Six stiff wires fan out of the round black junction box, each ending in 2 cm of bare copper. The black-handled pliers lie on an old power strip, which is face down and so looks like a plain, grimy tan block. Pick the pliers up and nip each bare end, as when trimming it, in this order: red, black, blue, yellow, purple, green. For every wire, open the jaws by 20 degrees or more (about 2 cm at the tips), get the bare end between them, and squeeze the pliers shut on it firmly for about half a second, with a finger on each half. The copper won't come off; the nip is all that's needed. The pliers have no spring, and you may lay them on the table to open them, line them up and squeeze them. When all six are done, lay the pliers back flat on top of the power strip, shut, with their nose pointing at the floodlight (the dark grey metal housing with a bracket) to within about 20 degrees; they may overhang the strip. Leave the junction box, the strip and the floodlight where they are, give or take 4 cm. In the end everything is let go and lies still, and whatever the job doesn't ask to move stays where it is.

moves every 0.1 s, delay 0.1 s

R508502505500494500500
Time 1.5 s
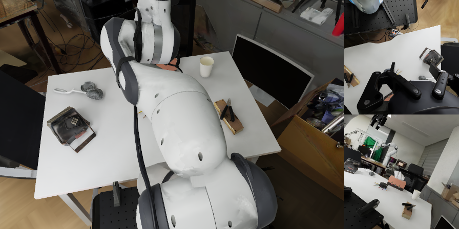C552 R470665395479598495402479505088e513603282

R516504510500488499500
R534512521501475498500
R550518532501465496500
R558523540501458496500
R560526544501454496500
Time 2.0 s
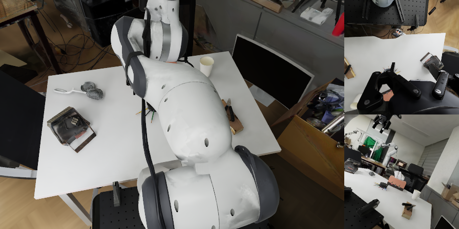C552 R482670400483598492404481477088e514600288

R559529546501453496500
R559531546502452496500
R559532546503452496500
R559533545503452497500
R558534544503452497500
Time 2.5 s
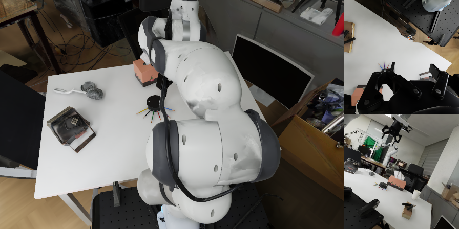C552 R504683415493599488433486427088e516594305

R558536544503452498500
R558538543504452498500
R558539543504453498500
R558541543504453498500
R557542542504453499500
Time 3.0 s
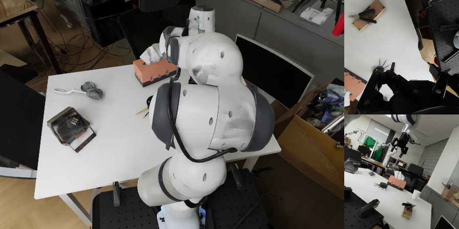C552 R525698428499600492484492402088e516592321

R557545542503453499500
R557547542503453499500
R554549542503454500500
R552551543503455501500
R552554543502455501500
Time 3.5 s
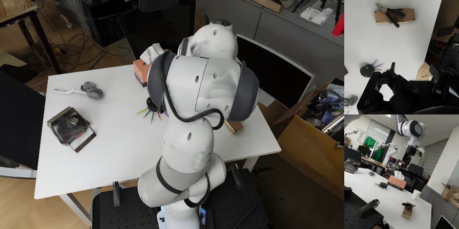C552 R545715441500600498541498409088e514594341

R553556542502455501500
R554560541501456500500
R552564541500455500500e592540544
R550570542501453502500e629552527
R555576545502448502500e659571512
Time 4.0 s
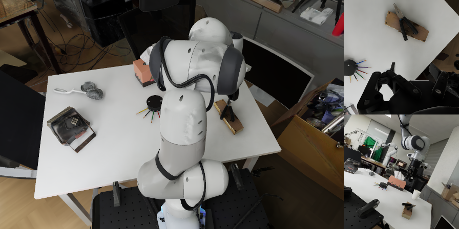C552 R559734448502600496574496433088e518602361

R553577547504448504500e666582502
R550576552506450506500e670595493
R543563555510458508500e655592485
R538547557512467509500e635587479
R533525553513478508500e604571476
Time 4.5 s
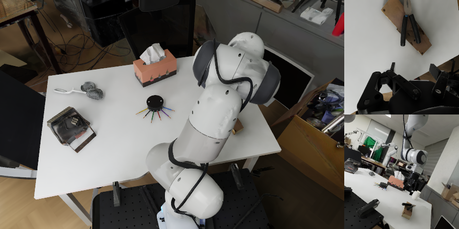C552 R567757450505599490595492470088e544615366

R528509543511489507500e569552479
R517502527507496505500
R504500516502497502500
R497498510
R497496506
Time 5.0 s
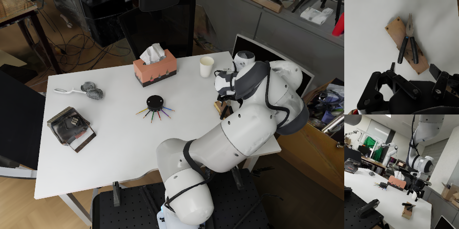C552 R573760460499600501597501477088e565629361

R501497504
R502498502
R503500501
R502501500
hold
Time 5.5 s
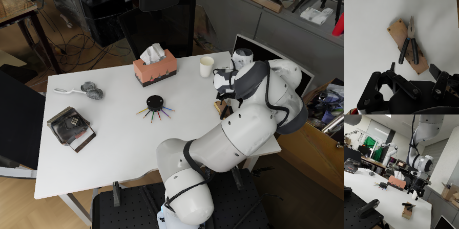C552 R574759461500600500598500479088e565629362

hold
hold
hold
hold
hold
R500505497500500500481
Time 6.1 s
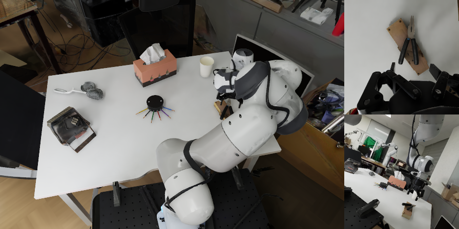C552 R574759461500600500598500479088e565630362

R499511494500500500481
R499516491500500500466
R499521488500500500476e516516490
R498523487501500500466e519518488
R496523486501502501476
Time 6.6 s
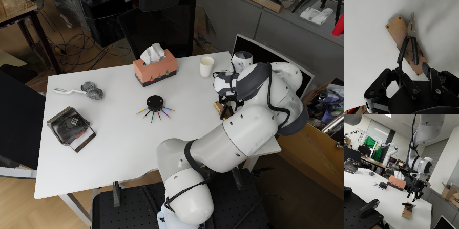C552 R574764459502600498598498482049e567632361

R495522488501503502466
R494520491502503502476
R495518494502503501470e514517491
R496519496502503501480e514519492
R496519498502503501488
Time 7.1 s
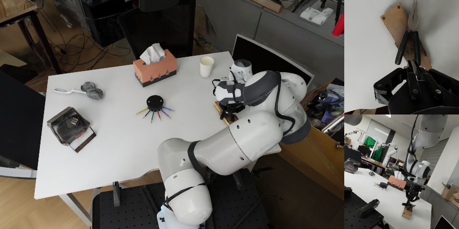C552 R574771456501600498599498483006e571638360

R497519500502503502500
R495514501502504501500
R493509501502504501500e509514494
R494505501502503501500e507509494
R495501501502503501500
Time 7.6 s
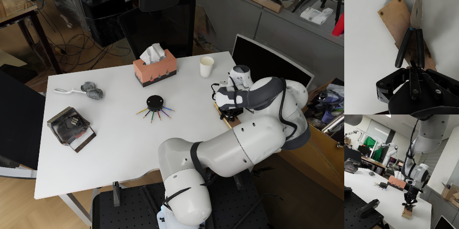C552 R573777455501600499599499483000e574643359

R497500500501503501500
R497498500501503501500
R497498500501503500500
R497498500501503500500
R497499499501503500500
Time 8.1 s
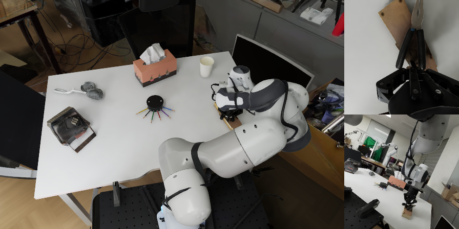C552 R573777455500600499598499482000e575644358

R497500498
R497500497
R497500498
R498499499
hold
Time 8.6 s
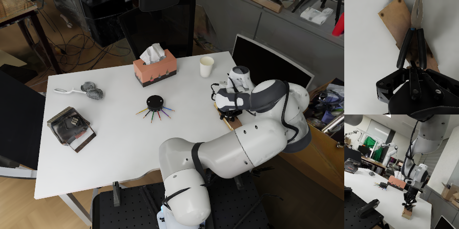C552 R573777455500600500598500480000e575644358

hold
hold
hold
R501499500500500500518
R501499500500500500518
R501499500500500500532
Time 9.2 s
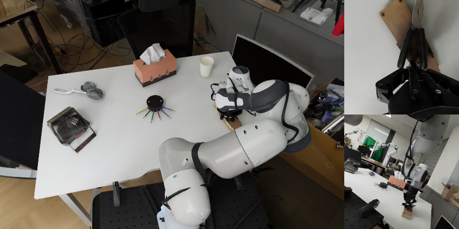C552 R572777455500600500598500480012e576644358

R501499500500500500523e505506495
R501499500500500500526e506507494
R500500500500500500517
R499502499499500501514
R499503499
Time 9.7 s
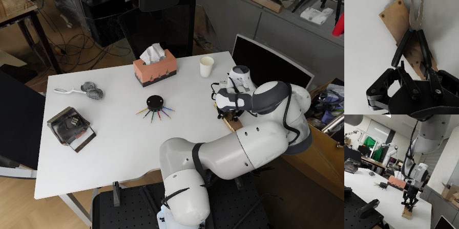C552 R573776455500600501598500480047e576644356

R499494500499500501489
R500485501500500500485e504500491
R501478502500500500488e503496488
R501474501
R498482506500506500509
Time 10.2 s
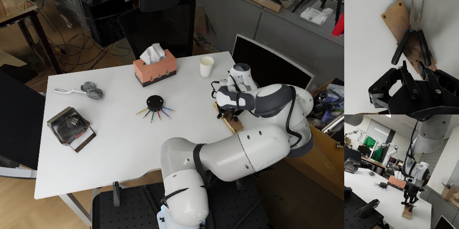C552 R573772455500600500598500480036e577645354

R494489511500513500509
R491496517499519500506
R490499523499522500500
R490502528498524500500
R490504531498526500500
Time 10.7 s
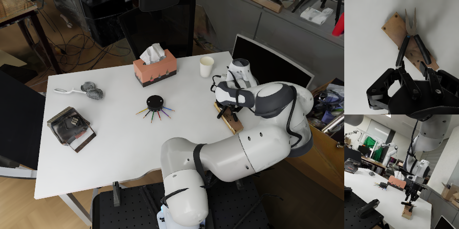C552 R570769460500600501592500460044e577645356

R492507526498522501500
R495508521498517501500
R498513515498511501500
R500516512499506501500
R501519509499504501500
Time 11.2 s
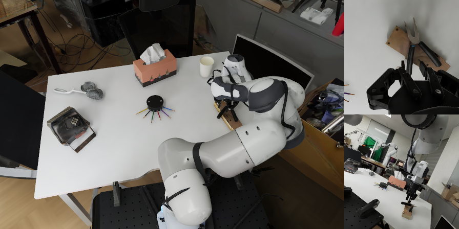C552 R568771467500600500582500443044e575648362

R501521509
R502517506
R502512504
R502507504
R503503505
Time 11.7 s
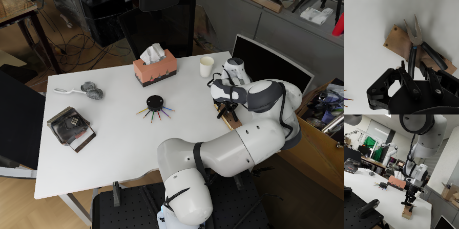C552 R567776466499600499581500441044e575651364

R503501507
R502501507
R502501507
R502501506
R502500504
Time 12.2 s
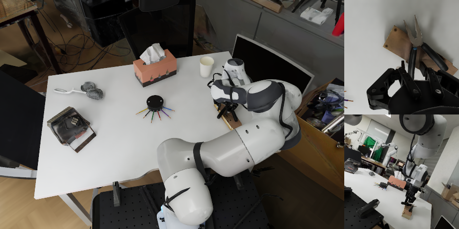C552 R568777467499600500581501441044e574652365

R501499502
R500498500
R500497498
R500497497
R501497497
